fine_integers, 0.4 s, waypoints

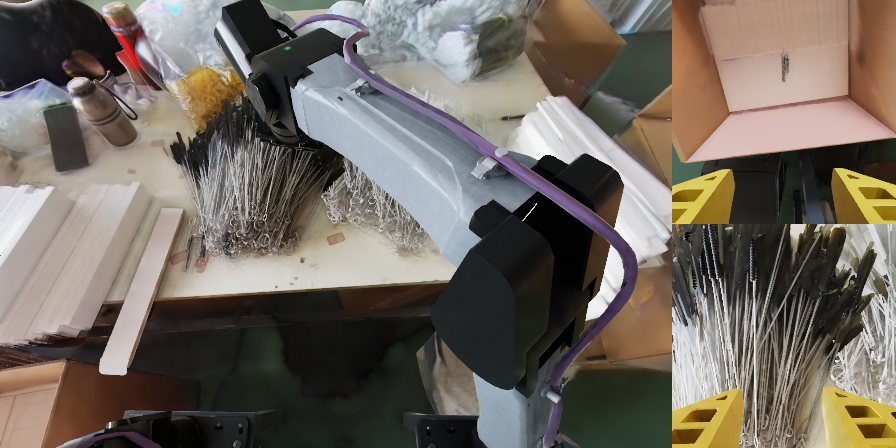R 449 66 213, 61 13 -78, -5 -98 -20, 40. L -96 641 148, 0 9 -100, 100 4 0, 50. Camera 62 -23 570, 50 4 -87, 1 -100 -4
44877,6608,21323,-28057,1656,-9485,3980,-9605,64086,14769,-21362,-22145,-936,4956

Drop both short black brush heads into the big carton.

44874,6600,21324,-28059,1656,-9486,4048,-9647,64152,14792,-21375,-22159,-917,4996
